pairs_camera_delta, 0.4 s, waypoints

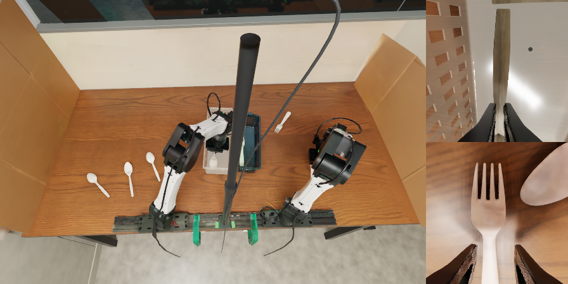R 469 105 1054, 2 51 86, 99 12 -9, 34. L 6 45 1082, -17 49 86, 98 13 12, 9. Camera 985, -1 -51 -86

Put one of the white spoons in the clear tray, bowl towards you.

R: position x=-7 y=+9 z=+3 rotation rx=-1.2 ry=-0.7 rz=+0.5 grip=+1 | L: position x=-3 y=+7 z=+2 rotation rx=-1.2 ry=+0.2 rz=+0.5 grip=-9
